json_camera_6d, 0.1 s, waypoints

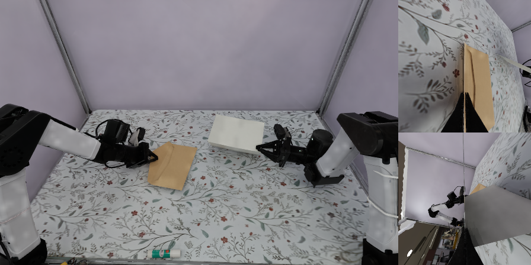R 209 53 772, -97 -17 20, 7 57 82, 0. L -167 95 835, 62 20 76, 76 -37 -53, 1. Camera 646, -2 -76 -65
{"right": {"position": [0.209, 0.053, 0.772], "rotation": [0.252, -0.802, 0.542, 0.073, 0.574, 0.815], "gripper": 0.000}, "left": {"position": [-0.167, 0.095, 0.835], "rotation": [-0.178, -0.906, 0.383, 0.763, -0.373, -0.529], "gripper": 0.001}}

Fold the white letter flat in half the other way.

{"right": {"position": [0.209, 0.062, 0.769], "rotation": [0.251, -0.617, 0.746, 0.007, 0.772, 0.636], "gripper": 0.000}, "left": {"position": [-0.153, 0.089, 0.817], "rotation": [-0.293, -0.908, 0.300, 0.787, -0.407, -0.463], "gripper": 0.000}}
